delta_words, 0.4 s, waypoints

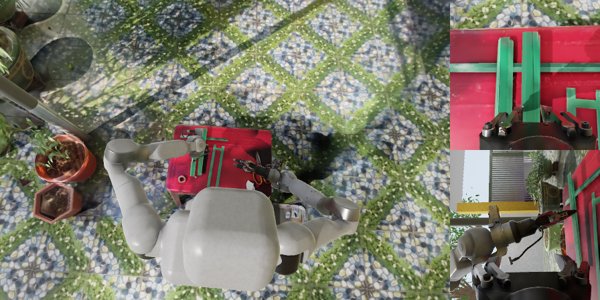R 61 1200 327, -94 0 33, 0 100 0, 83. L -123 1345 456, 3 96 29, 100 -1 -8, 26. Camera 1378, 1 95 31, 100 -1 0

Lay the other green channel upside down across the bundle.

R right 0 tipright 1 open 1 L down 15 near 1 tipaway 0 close 26
